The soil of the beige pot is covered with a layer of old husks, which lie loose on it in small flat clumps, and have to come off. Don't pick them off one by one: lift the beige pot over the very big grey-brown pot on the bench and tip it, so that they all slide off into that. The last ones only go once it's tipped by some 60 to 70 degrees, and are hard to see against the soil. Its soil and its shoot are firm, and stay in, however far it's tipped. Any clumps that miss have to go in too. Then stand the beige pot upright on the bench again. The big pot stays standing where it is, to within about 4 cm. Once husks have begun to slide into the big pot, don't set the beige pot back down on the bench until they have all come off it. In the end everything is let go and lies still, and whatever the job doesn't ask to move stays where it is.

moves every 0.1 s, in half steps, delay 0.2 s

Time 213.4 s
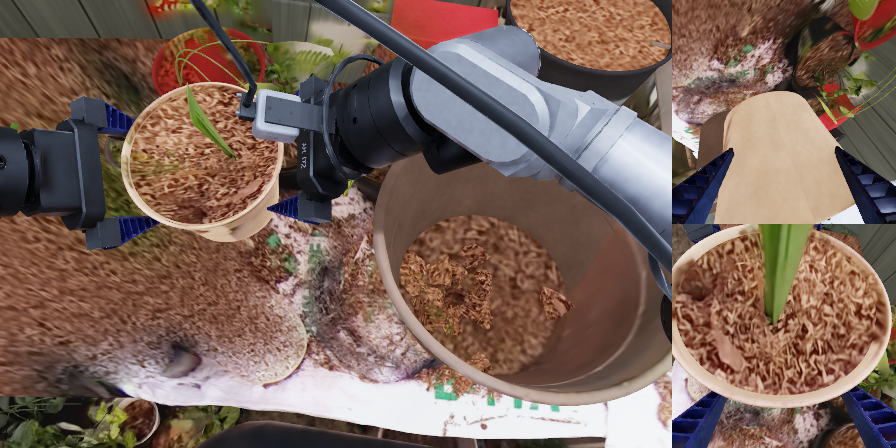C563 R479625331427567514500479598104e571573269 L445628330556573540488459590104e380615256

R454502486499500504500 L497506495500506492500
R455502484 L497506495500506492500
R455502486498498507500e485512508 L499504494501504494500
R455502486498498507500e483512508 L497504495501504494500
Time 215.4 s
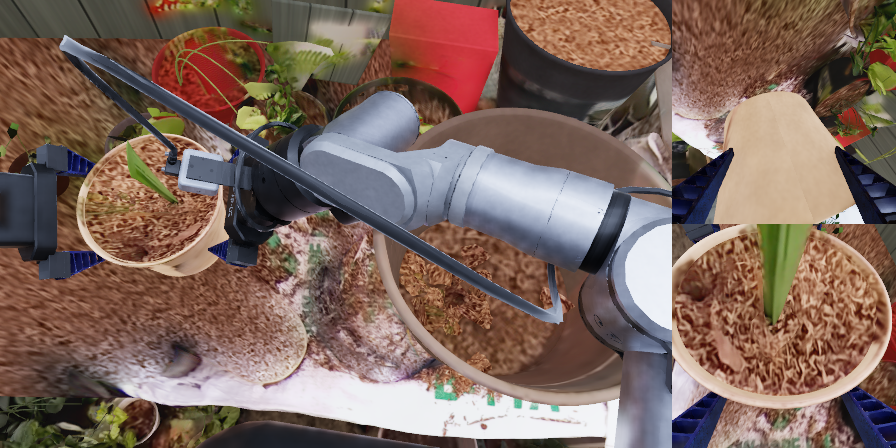C563 R458644326429569514505485599104e557579274 L424647327558575533494464593104e378620246

R456500488500500508500 L499504496501504494500e494494493
R456500490502500508500 L499506496501504494500
R456502488501500506500 L499506496502504493500
R456502488501500506500 L499508494502504493500
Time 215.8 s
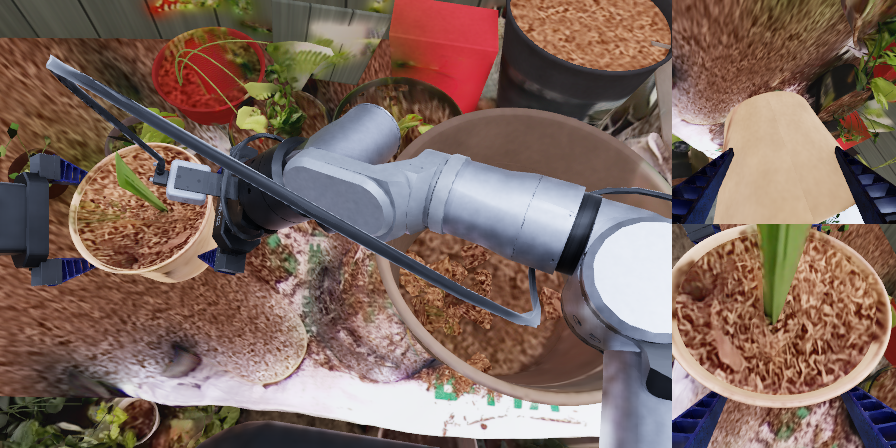C563 R453648325429569514506486599104e553580275 L420651326558575532494465593104e377621244

R456500490501498506500e480514503 L499506494501504494500
R458500489500500508500e480516503 L499504496501504494500
R458498487500500508500 L501506496502504493500
R458500487499500506500 L501508494502504493500
